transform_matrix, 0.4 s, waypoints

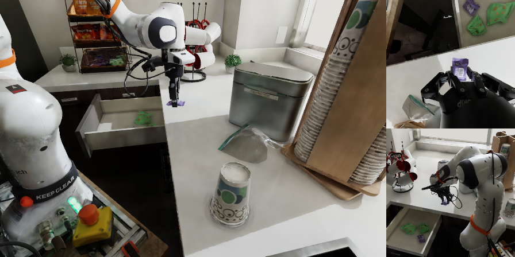R 484 -22 56, -3 -1 -100, 84 54 -3, 46. Camera -64 -502 407, 68 48 -55, 58 -81 0
matrix: -0.541 0.840 -0.026 0.484 0.841 0.541 -0.015 -0.022 0.002 -0.030 -1.000 0.056; gripper: 0.046

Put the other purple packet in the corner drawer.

matrix: -0.748 0.664 0.009 0.414 0.664 0.748 -0.012 0.139 -0.014 -0.003 -1.000 0.046
